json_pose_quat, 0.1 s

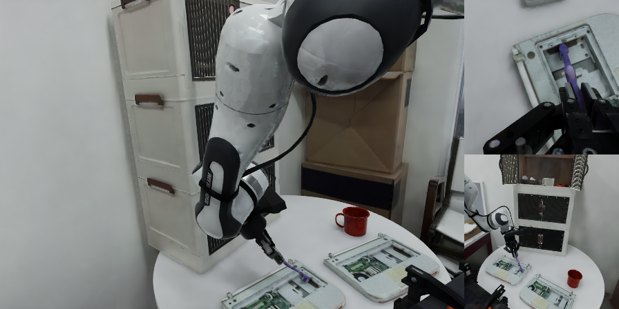R 522 68 103, -19 -50 -85, -93 36 0, 13. Camera 18 501 580, 82 -50 -26, -53 -84 -6
{"arm": {"position": [0.522, 0.068, 0.103], "rotation": [0.226, 0.545, -0.792, 0.157], "gripper": 0.013}}

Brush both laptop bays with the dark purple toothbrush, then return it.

{"arm": {"position": [0.483, 0.062, 0.105], "rotation": [0.223, 0.549, -0.792, 0.148], "gripper": 0.000}}
